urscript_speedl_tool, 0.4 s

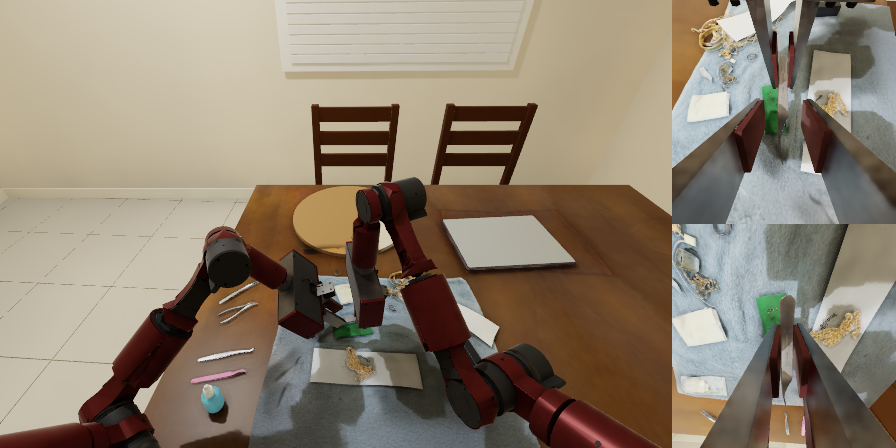R 47 581 425, -1 100 0, 13 0 -99, 9. L -5 567 418, 64 76 8, 13 -1 -99, 30. Base. Camera 662, -1 61 79, 100 1 0

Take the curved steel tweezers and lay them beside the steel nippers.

speedl(in_tool([0.008, -0.002, 0.003, -0.01, 0.01, 0.02]), a=5) # right
rq_move(255) # right
speedl(in_tool([0.002, -0.002, 0.027, 0.00, 0.01, 0.00]), a=5) # left
rq_move(177) # left
set_base([0.000, 0.000, 0.000])
